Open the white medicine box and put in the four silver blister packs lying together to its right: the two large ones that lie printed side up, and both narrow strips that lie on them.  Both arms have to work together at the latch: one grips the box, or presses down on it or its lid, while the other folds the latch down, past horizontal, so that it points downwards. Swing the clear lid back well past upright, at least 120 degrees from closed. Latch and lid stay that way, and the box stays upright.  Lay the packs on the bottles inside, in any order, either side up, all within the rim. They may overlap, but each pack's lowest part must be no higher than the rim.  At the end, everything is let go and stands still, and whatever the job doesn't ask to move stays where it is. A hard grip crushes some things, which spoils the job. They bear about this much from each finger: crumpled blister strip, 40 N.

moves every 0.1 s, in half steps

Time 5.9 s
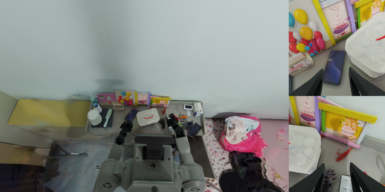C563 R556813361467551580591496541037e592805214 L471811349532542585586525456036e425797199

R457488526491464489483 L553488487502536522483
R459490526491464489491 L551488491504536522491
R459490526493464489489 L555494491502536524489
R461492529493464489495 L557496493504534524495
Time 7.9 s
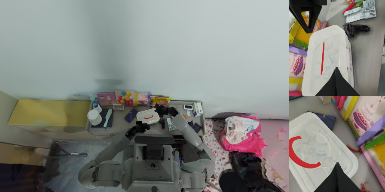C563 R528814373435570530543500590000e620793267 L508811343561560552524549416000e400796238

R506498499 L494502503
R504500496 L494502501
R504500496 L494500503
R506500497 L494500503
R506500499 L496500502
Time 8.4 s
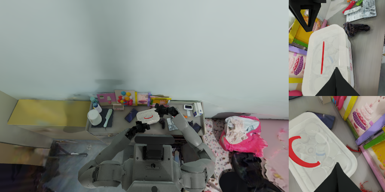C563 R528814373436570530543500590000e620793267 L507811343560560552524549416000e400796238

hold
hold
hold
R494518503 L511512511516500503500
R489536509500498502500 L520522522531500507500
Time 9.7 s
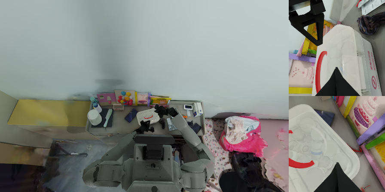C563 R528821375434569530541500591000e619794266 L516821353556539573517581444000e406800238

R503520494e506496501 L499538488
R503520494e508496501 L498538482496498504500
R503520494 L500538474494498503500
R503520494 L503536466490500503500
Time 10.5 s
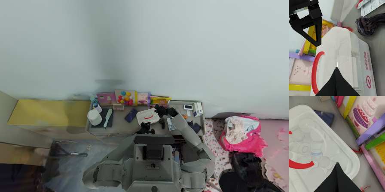C563 R528821375434568531542499591000e620793267 L516822349554537576519583447000e407799234

R503518494 L508512461482502500500
R503518494 L505498464474502498500
R503520494 L500458500478500494500
R503520494 L495442528481500492500
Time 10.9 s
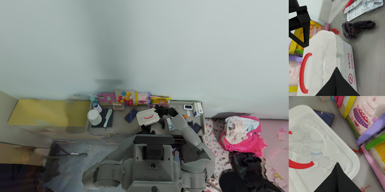C563 R528821375434568531542499591000e620793267 L517822343556549567518571432000e406799234

R503520494 L487464553481500492500
R503518494 L486490561481500492500
R503520494 L492520541486498495500
R503520494e508494503 L498530522494498497500
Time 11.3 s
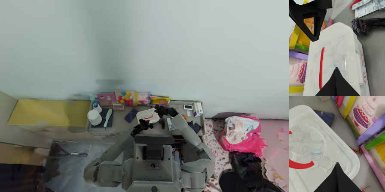C563 R528821375434568531542499591000e620793267 L514820353557554562521563425000e408800241

R503518494e510494503 L504534498
R505520494 L507532489
R503520494 L506532478
R503520492 L507532469494502501500
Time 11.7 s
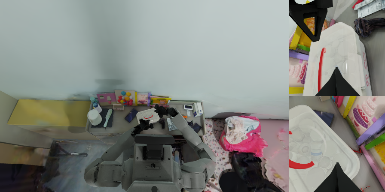C563 R528821375434568531542499591000e621792267 L514821354557551564523565428000e409801240

R503518492 L510530457492502501500
R503520494 L515528445490504501500
R503520494 L516528439488504501500
R503520494 L513528443490504501500
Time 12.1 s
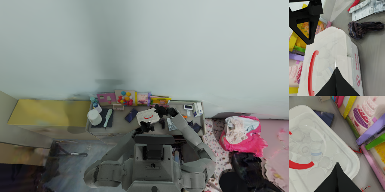C563 R528821375434568531542499591000e621792267 L517821348558551563523565427000e409801236

R503518494 L511526449492502501500
R503518494 L508526453492500501500
R503518494 L505538464502500504500
R503518494e508494503 L500544478511500507500
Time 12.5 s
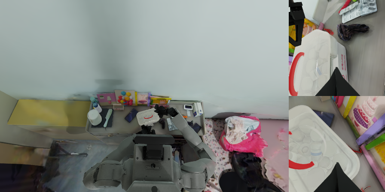C563 R528821375434568531542500591000e621792267 L519826340558552563521565427000e408800231

R503518494e510494503 L497546494519500508500
R505518494 L496544500522500506500
R503518494 L497540508522500506500
R503518494 L495538512520500506500
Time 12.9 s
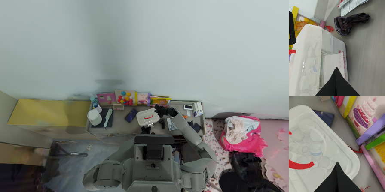C563 R528821375434568531542499591000e622791268 L518834341555545570517576438000e408799229

R503518494 L495524516518500506500
R503518494 L497514516516500503500
R503518494 L484504503524498506500
R503518494 L469500491531496509500
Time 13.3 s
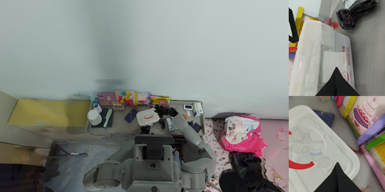C563 R528821375434568531542499591000e622791268 L515835344552535578515586452000e408799228

R503518494 L462500478533494513500
R503518494 L460506472529492515500
R503518494 L466498479531492511500
R503518494e508494503 L469494485529496509500
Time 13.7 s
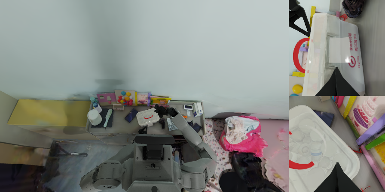C563 R528821375434568531542499591000e622791268 L508834341546519587508596474000e404796223

R503518494e510492503 L483502490515498507500
R505518494 L488504497513496507500
R505518494 L494498503520496506500
R503518494 L497498510514498501500
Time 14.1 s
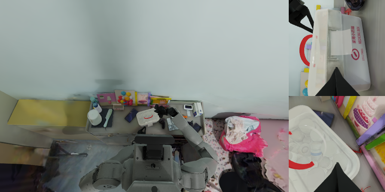C563 R528821375434568531542499591000e623790269 L505834340544512589503599486000e404796223

R503518494 L499502512
R505518494 L499498516
R505518494 L501496510
R505518494 L499496510
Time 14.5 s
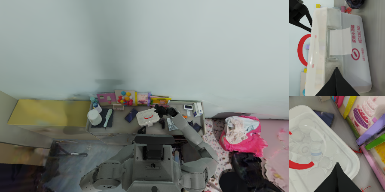C563 R528821375434568531541499591000e623790269 L505835342544511589503599486000e404796224

R505518494 L497498512
R503518494 L497498514
R503518494 L499496510
R503518494e506494501 L502498504
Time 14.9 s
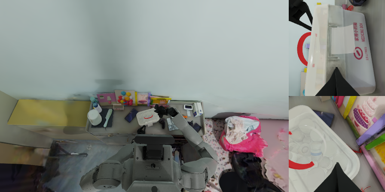C563 R528821375434568531542499591000e623790269 L504834344544510589504599487000e404797224

R505518492e508494501
R505518492
R505518494
R505518494
R503518494
R503518494
R505518494
R505518494
R505518494 L500498502
R503518494 L498496504
R515494493 L497494506
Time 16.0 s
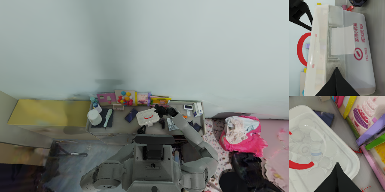C563 R528821375434568531542499591000e624789269 L505834344544510589504599487000e405797225

R529468493 L497492506
R549466487493510493514 L500490504
R561466490493520491509 L497486506
R564484482491526491519 L498484504
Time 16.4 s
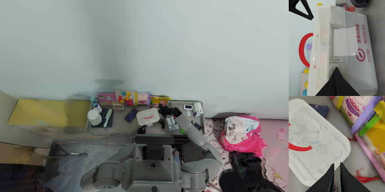C563 R539816374442574533551502586012e630786266 L505833345544511589504599486000e405797225

R565502472487530489510e524492456 L496484504
R536510475491520493507e519492472 L496488504
R538510477491520493513 L496486504
R554508481489528491513 L496482504
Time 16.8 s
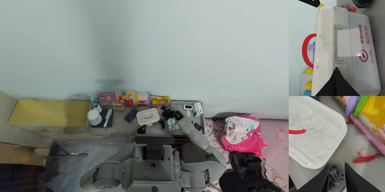C563 R546821367451580535564507576028e635783261 L505831345544511589504599485000e404796225

R572506483483532484518e601382537 L495474508
R583506492480536478512e592376551 L493472507
R577508493476536476516e572378565 L493464511
R571514489472538475511e556388569 L493458513
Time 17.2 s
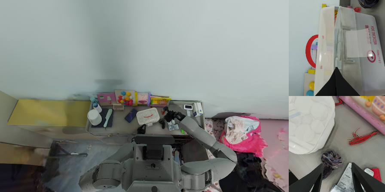C563 R555825364463587533576508565049e647768267 L505826346544511589504599486000e402796226

R572522485466542473516e543394574 L492456517
R574528483463544470511e533402577 L492454519
R580534481459548468516e521416576 L492450523
R586538482455550464511e511432573 L493448528
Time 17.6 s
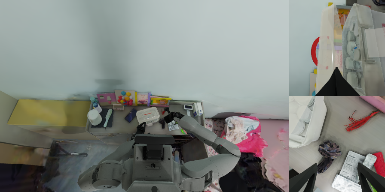C563 R559829360475594524585509552068e650759274 L504818349544511589504599486000e401795228

R586542480453552464516e501446570 L497446536488500497500
R580542477453550464511e494458568 L500446542474502494500
R568540484463544468514e490466559 L501436552473506489500
R553538495472538475509e487476553 L503436558475508488500
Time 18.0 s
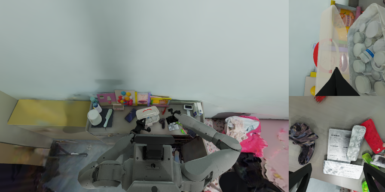C563 R572838355497600505596502528087e651754281 L504809357547525584509594467000e400796236

R525532512501524490505e498484522 L500446564473506487500
R501522530530508505500 L500454566473504489500
R492508517526500506500 L500468544485502493500
R502522498520500504500 L498474548487502493500
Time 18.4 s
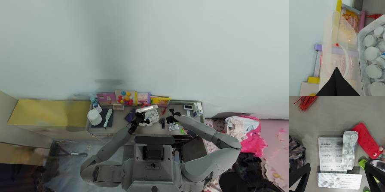C563 R573843359497598517598499521089e651752282 L503802368552535578514587452000e402797247

R497528508528500507500e511490487 L495484556479504492500
R501518510522502504500e509488495 L496488546484502495500
R500502504506500503500 L486476559
R496480524506500503500 L484490561
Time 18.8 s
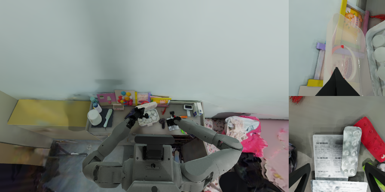C563 R574849358495597525598499521089e652752280 L502800378554539574516582445000e404798255

R494482518 L488502545
R495490508 L487500549
R497492506 L487504555
R497494506 L482520563
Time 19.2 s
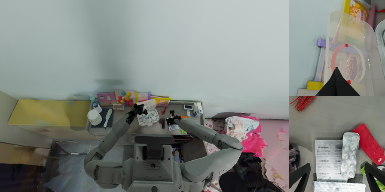C563 R574847359495596527598500521089e652751280 L500801388554540574516582445000e406798261

R498496504e501490510 L482520561
Re501488512 L486518547
R499494506 L491518537
R499494508 L494516526
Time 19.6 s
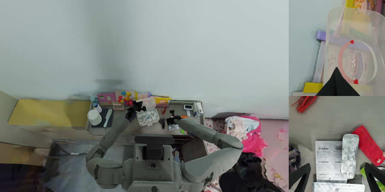C563 R574847360495596528598499522089e653750281 L497806396554540574515582444000e408798266

L494514522
R501504494 L490500483
R500504496 L485486448
L487486445
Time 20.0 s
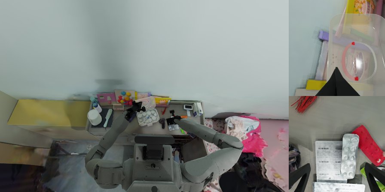C563 R574847360495596528598499522089e653750282 L496804393555539574516582445000e406798263

L471502447494500499500
L457502446490496495500
L461494448492496495500
L459508446490496495500
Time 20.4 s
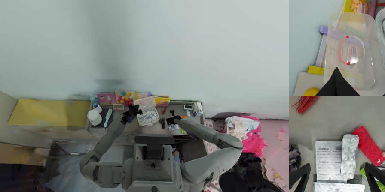C563 R574847360495596528598499521089e653750282 L488802384555540574520579442000e399795254

L451510445487496491500
L451510445487496491500
L449510447487496493500
L449508445485496491500
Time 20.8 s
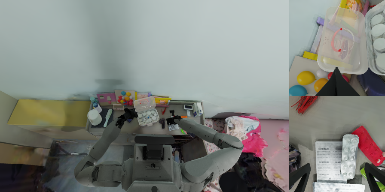C563 R574847360495596528598499521089e653750282 L479802375555542572528572436000e393791243

L453508445487496491500
L451510443487496493500
L453510443487496491500
L457508448487498491500
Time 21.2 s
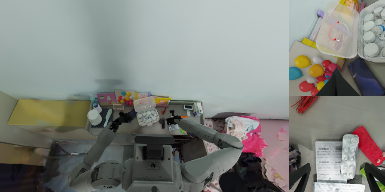C563 R574847360495596528598499521089e653750282 L469802366556544570536564432000e388786232

L475512466490498495500
L481510470492498497500
L480502472494498497500
L479502472494498495500
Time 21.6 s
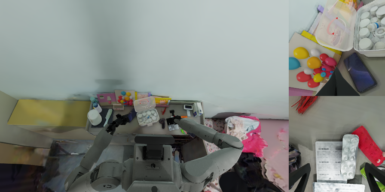C563 R574847360495596528598499521089e653750282 L464802361556545570539560430000e386783225

L484508476494500497500
L488506481494500497500
L488502483
L489500485496500498500
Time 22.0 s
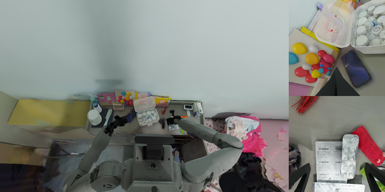C563 R574847360495596528598499521089e653750282 L461803358556545569541558429000e385781222

L492504483
L491504485496500498500
L493502487
L497502492
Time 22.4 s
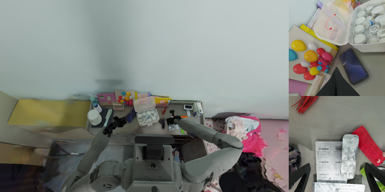C563 R574847360495596528598499521089e653750282 L459803356557546569542555428000e384780219

L501502494
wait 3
R498506500
R496512502
R496512502
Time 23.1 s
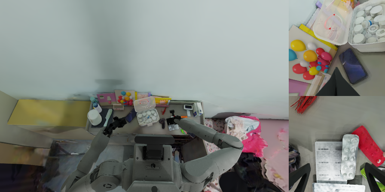C563 R574847360495596528598499521089e652750282 L459803356557546568542555428000e384780219

R496512504
R492514503
R494514499
R496516498
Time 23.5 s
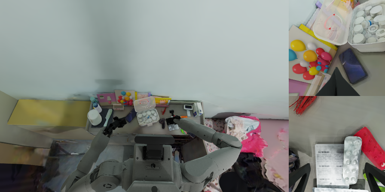C563 R573849360494596527598500521089e651751283 L459803355557546568542555428000e384780219

R498516500
R500514502
R498512500
R498510500
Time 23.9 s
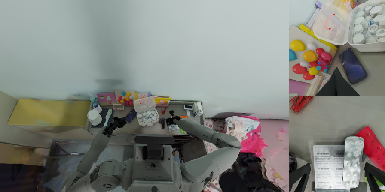C563 R573852360494596527598500521089e651752283 L459803355557546568542555428000e384780219

R498512500
R498512500
R498512500
R498512498
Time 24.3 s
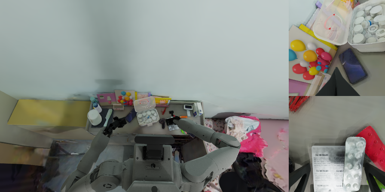C563 R573853360494596527598500521089e650753283 L459803355557546568542555428000e384780219

R498512500
R500500500
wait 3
R498502500500500500495
R496500500500500500495
R494500499500500500492
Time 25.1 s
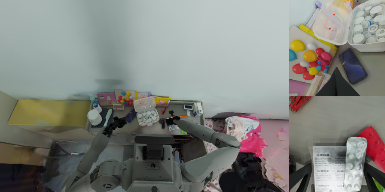C563 R572853360494596527598500521083e650753283 L459803355557546568542555428000e384780219

R492500497500500500492
R490502497500500500492
R490502497500500500492
R492500497500500500492
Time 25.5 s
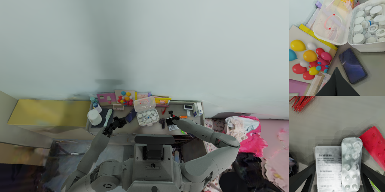C563 R571853360494596528598500521072e650753283 L459803355557546568542555428000e384780219

R496500500500500500492
R499496506500500500492
R499492514500500500492
R499478514500500500492
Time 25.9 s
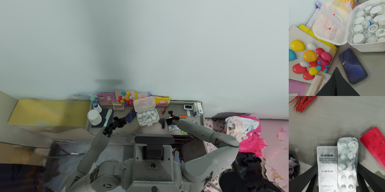C563 R571853360494596528598500521060e650753284 L459803355557546568542555428000e384780219

R501464508498500500492
R501450508500500500495
R501444508502500500495
R508466505500502498506
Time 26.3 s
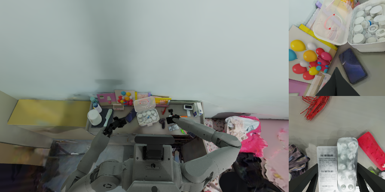C563 R570845362494596528598500521060e651751284 L459803355557546568542555428000e384780219

R506486501
hold
hold
hold
R486476501500482500500
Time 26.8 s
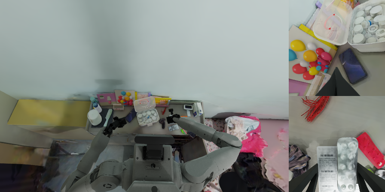C563 R570844362494596527597500523060e651750284 L459803355557546568542555428000e384780219

R470452503500466500500
R461432512502458500500
R460426518504460500500
R460436516504460500500
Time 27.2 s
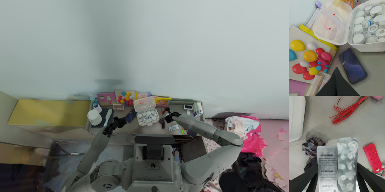C563 R562833362486596524587501548060e651746288 L459803355557546568542555428000e384780219

R455446512502460500500
R451460511502460498500e488468545
R441464513502458500500e481468554
R430466516502454500500
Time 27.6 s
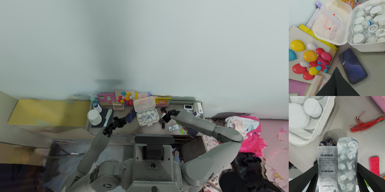C563 R553827361480596517570502571060e649741295 L459803355557546568542555428000e384780219

R429468526506456501500
R425482525506458501500
R426494517502460498500
R422494519502460500500
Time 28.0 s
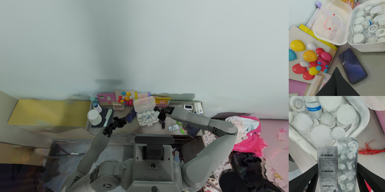C563 R540825364475596512546501589060e642738307 L459803355557546568542555428000e384780219

R418494516502458500500
R420490523504458500500e444498559
R423488525504460500500e445508549
R448494515504476502500
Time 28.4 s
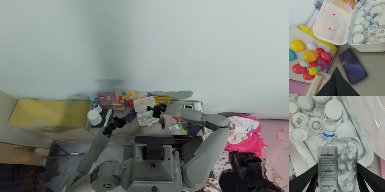C563 R526823369473596507521499598060e632736318 L459803355557546568542555428000e384780219

R462514498500480500500
R464518501500478500500
R469512509502480500500e471524513
R471504513504488502500e480540498
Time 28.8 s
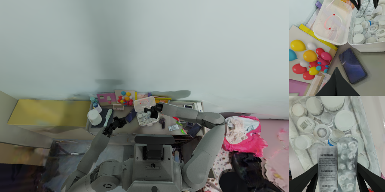C563 R520825369472596504508498600060e627738321 L459803355557546568542555428000e384780219

R487518505
R504542482494500497500
R503534486
R498516500e497536484
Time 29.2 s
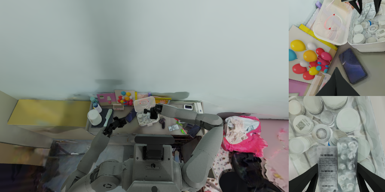C563 R520831368473596502507500600060e626743320 L459803355557546568542555428000e384780219

R493502505e497534486
R496512500
R505528486
R503522492
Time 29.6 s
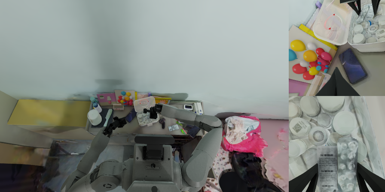C563 R519832368472596503507499600060e625747318 L459803355557546568542555428000e384780219

R498508500e499516492
Re499514494
R498504498
R503506494
